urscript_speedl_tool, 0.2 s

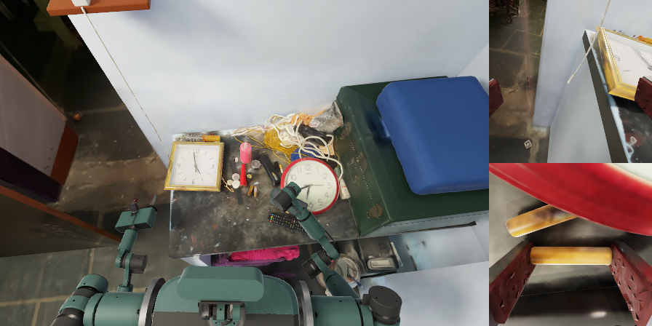R 171 1167 343, 0 100 0, 88 0 -48, 46. L -449 1099 373, 4 32 94, 95 -30 6, 86. Camera 1179, -1 89 45, 100 1 0

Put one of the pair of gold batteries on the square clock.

speedl(in_tool([-0.001, -0.008, -0.147, 0.01, 0.01, -0.03]), a=5) # right
rq_move(249) # right
speedl(in_tool([0.000, 0.000, 0.000, 0.00, 0.00, 0.00]), a=5) # left
rq_move(0) # left
